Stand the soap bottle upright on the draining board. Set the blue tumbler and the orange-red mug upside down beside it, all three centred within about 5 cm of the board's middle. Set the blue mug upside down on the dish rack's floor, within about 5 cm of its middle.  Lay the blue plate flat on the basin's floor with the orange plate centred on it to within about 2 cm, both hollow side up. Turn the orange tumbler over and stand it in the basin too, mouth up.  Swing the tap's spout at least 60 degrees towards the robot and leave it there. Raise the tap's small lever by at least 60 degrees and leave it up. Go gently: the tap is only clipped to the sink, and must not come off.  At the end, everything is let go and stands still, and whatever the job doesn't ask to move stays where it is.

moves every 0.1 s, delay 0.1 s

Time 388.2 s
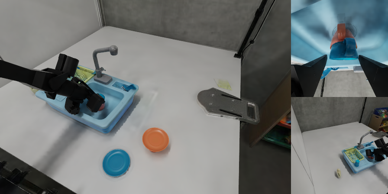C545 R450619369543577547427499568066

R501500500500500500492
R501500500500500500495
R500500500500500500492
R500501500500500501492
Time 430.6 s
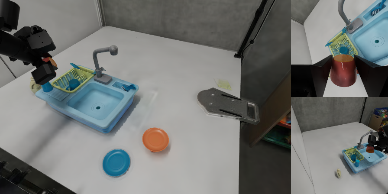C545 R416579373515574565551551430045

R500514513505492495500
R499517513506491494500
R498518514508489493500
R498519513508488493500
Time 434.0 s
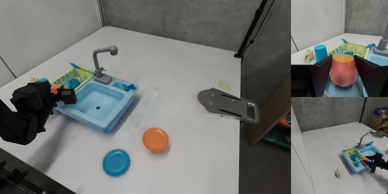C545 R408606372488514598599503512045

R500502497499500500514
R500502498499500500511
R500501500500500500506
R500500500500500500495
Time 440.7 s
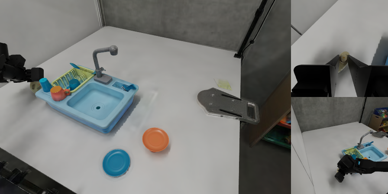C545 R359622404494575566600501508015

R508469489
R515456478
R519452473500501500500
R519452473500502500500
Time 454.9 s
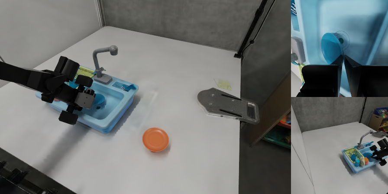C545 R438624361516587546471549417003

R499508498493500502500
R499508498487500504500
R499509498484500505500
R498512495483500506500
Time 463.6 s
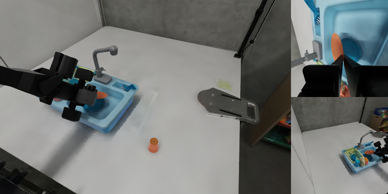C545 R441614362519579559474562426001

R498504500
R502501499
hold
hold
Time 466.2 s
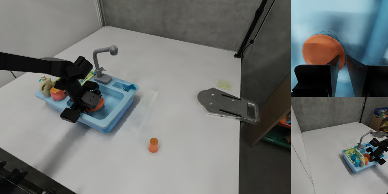C545 R437631359505599515467515407014

R500484498
R499468496
R513457490504495495515
R527455484507491491515
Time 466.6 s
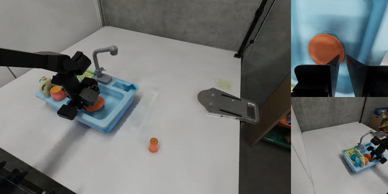C545 R438621357505599516469516406021

R535456481509488489520
R535456480508488489510
R534455480508488488520
R534455480508488488510
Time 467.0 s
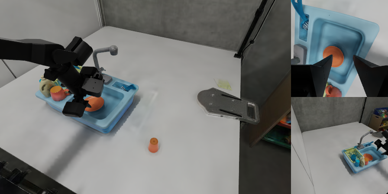C545 R452603350517594529489531406047

R521472489505492493507
R507490497502498498500
hold
hold
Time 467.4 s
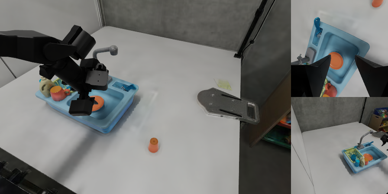C545 R458596347520592535497536407052

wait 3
R502501500
R506504501501499498500
R511507502502497496500
R515511501502495495500
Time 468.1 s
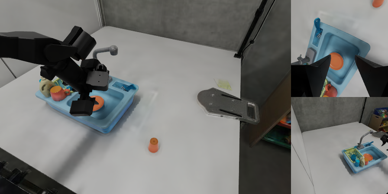C545 R459597348521591536498537407052

R521514501502494493500
R526518500503494491500
R528519499503493489500
R531520496503493488500
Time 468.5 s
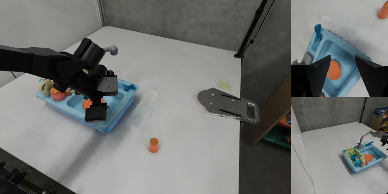C545 R468603348527587541510540409052

R532520494502492486500
R533520492502492485500
R534519489502492484500
R533519485501493483500
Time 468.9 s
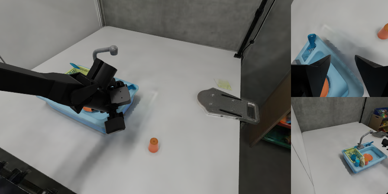C545 R482612344540578549530539413052

R532517482500493482500
R529516480498493481500
R527513478498494481500
R525511476497496482500
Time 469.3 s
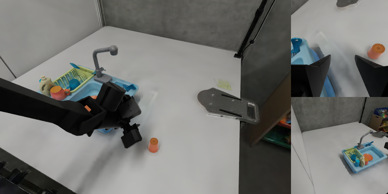C545 R493617338551568553546531416052

R521509475497496483500
R518507476496497484500
R515505477496497485500
R513503478496498486500
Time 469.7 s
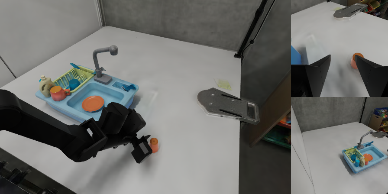C545 R501621328563557553556515418052

R509503481496498488500
R507502484497499491500
R504501489498499493500
R503501493499500496500
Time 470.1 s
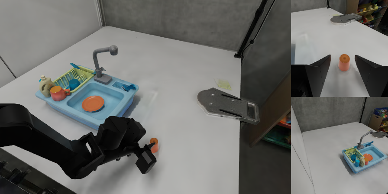C545 R505621320570548553559502419052

R501500497
hold
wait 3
R500508500
R500523500
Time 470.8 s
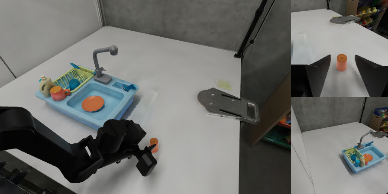C545 R505622320571547552559501419052

R501526500
R500515500
R501503500
hold
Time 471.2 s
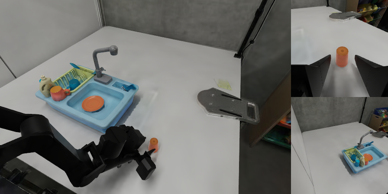C545 R505629319571548552559501419052

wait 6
R502503501500500500495
R504505502500500500495
R504505504500500500495
R504504503
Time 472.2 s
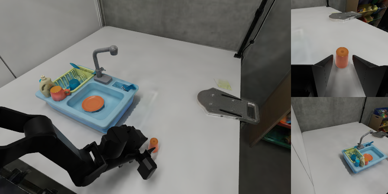C545 R506630320571547552559501419048

R503504503
R502504503
R502503503
R502503503
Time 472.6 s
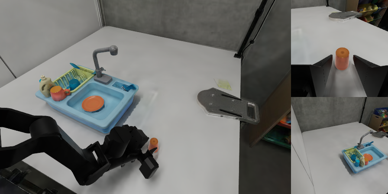C545 R507631321571547552559501419045

R502504503
R501502502
R501502502
R502502502
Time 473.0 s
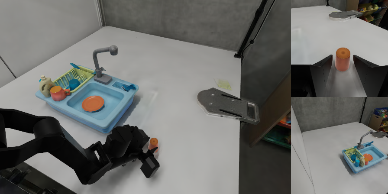C545 R508633322571547553559501419045

R503502503
R503503503
R503502503
R503502502
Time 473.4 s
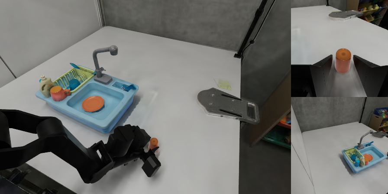C545 R510633323571547553559501419045

R502502502
R501501501500500500495
R500501500500500500495
R500501500500500500495
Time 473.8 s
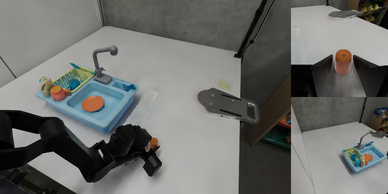C545 R510634324571547553559501419040

R500501500500500500495
R499501501500500500495
R500500500500500500495
R500500500500500500495
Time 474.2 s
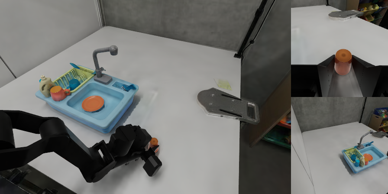C545 R510634324571547553559501419034

R500500500500500500495
R500500500500500500495
R500500499500500500495
R500500500500500500495
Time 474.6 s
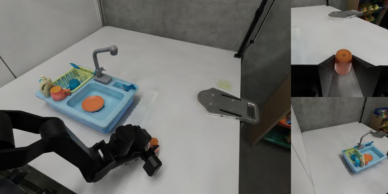C545 R510634324571547553559501419032

R500500500500500500509
hold
hold
hold
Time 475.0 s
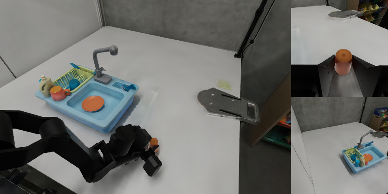C545 R510634324571547553559501419033

R500499500495500506500
R500497500491500512500
R500496501489500515500
R499497500489500515500
R500497500489500514500
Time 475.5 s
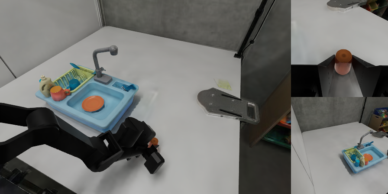C545 R510634323560566545559501419033

R500498499489500514500
R500498500490500514500
R500499500490500515500
R505501503491500512500
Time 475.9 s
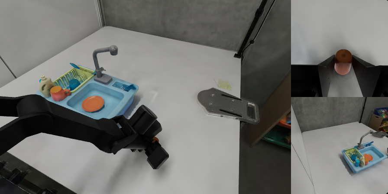C545 R510633323545583534559500419033

R508504505492500510500
R510505507496500505500
R509508507498500502500
R509509507
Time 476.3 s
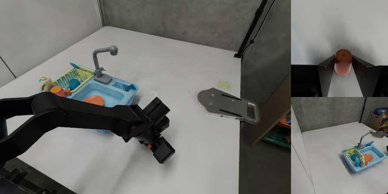C545 R513634326538588528559501419033

R505507504
R503508503
R503511501
R503512502
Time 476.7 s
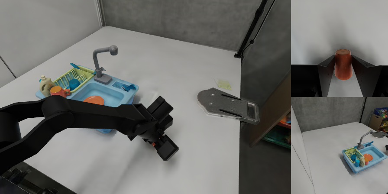C545 R516635328539588529559500419033

R503510501
R504506502
R503503501500500500517
R500503500500500501517
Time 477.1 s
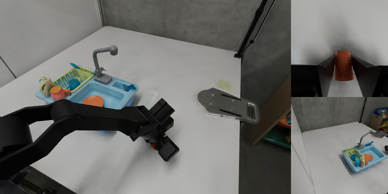C545 R517639329538588528559500419040

R499503499500500501511
hold
hold
hold
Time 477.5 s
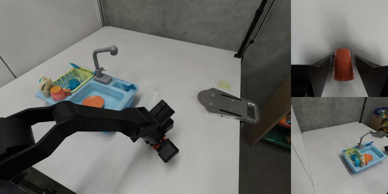C545 R517640328537589527559500419049

hold
R498499499502500497500
R497499498504500494500
R495501497505500493500
R497500497504500494500
R497499497504500495500
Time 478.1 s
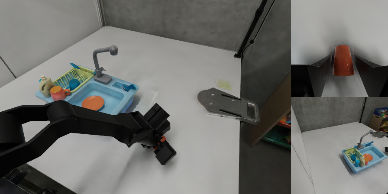C545 R515640327543584532559500419049

R497499498504500495500
R496500498504500495500
R496500498503500495500
R497500497503500495500
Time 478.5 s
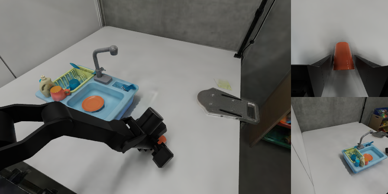C545 R514640326550579537559500419049

R498499499502500497500
R498500499503500497500
R498499499503500496500
R497500497503500495500
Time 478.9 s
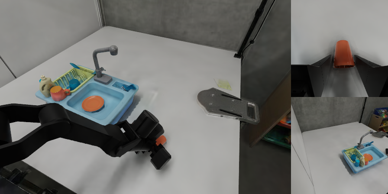C545 R513640326554575540559500419049

R497500497504500495500
R496500498504500495500
R497500499502500497500
hold
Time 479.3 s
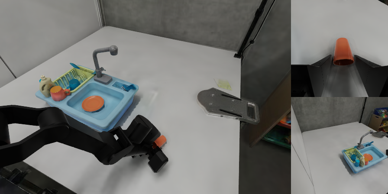C545 R512640325558569543559500419049

hold
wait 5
R500500500500500500495
R500501500500500500495
R500500500500500500492
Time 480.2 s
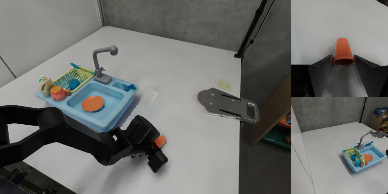C545 R512639325558569543559500419044

R500500500500500500492
R500500500500500500492
R500499501500500500492
R500500500500500500495
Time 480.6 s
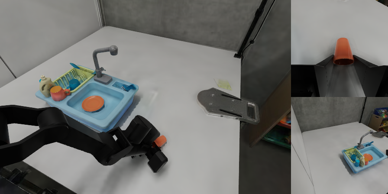C545 R512639325558569543559500419038

R500499500500500500495
R499483499500500500506
R499465500
R499451499503496507500
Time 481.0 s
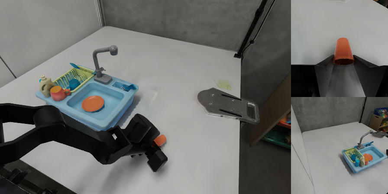C545 R512633325558569543559500419038

R498445499506492514500
R499465500516509520500
R500488501523527524500
R499502501525537527500
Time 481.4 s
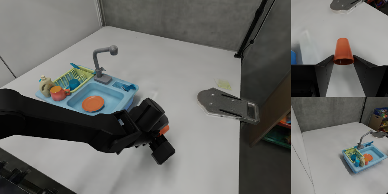C545 R512618326547572550544530416038

R499502499525537528500
R500499500525537527500
R500500500526536527500
R500500499526537527500
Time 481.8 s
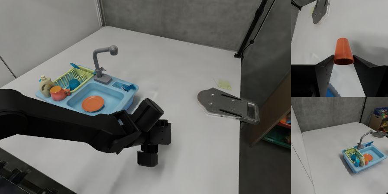C545 R512619325547573550482563425038

R501501498525537527500
R500500500525536527500
R501499500525537526500
R500500500525537527500
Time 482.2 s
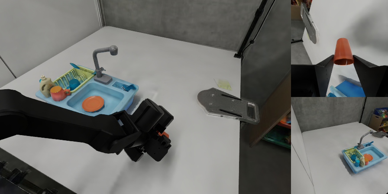C545 R511619325547573550435567464038

R500501499525537527500
R500500499526536527500
R500500499526537527500
R500500500515522516500
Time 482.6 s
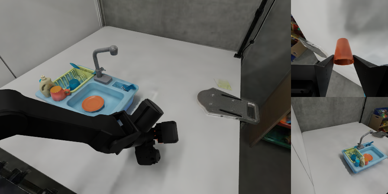C545 R511619325547573550412539526038

R500501499505507506500
hold
hold
hold
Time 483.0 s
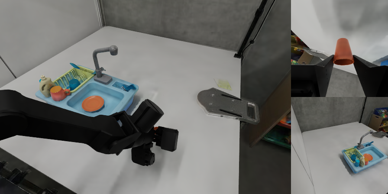C545 R512619325547573551413528540038

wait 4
R489494511500500502500
R459481536502498506500
R420465561505496512500
R389456569505496516500
